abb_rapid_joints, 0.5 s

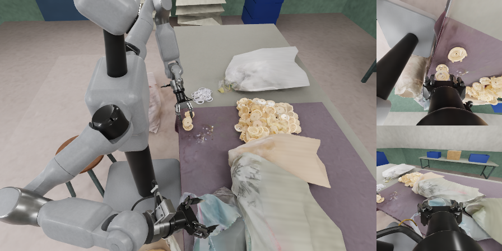R joints -131 51 110 122 51 -33 -53, 306 -444 254, 76 33 -56, 40 -92 2, 88. L joints 104 35 -15 -128 121 19 -4, 266 164 46, 22 -66 -72, 95 31 0, 58. Camera 216 -725 991, 4 67 -74, 100 -6 0
T_ROB_R: MoveAbsJ [-131.2,51.4,110.4,122.0,50.7,-32.6,-52.5], vmax, fine, tool0;
T_ROB_R: g_MoveTo 87.8;
T_ROB_L: MoveAbsJ [104.5,34.9,-15.2,-128.1,121.0,19.4,-4.0], vmax, fine, tool0;
T_ROB_L: g_MoveTo 57.9;

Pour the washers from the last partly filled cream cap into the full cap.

T_ROB_L: MoveAbsJ [106.4,24.6,-13.9,-122.1,128.3,26.8,-8.2], vmax, fine, tool0;
T_ROB_L: g_MoveTo 47.8;
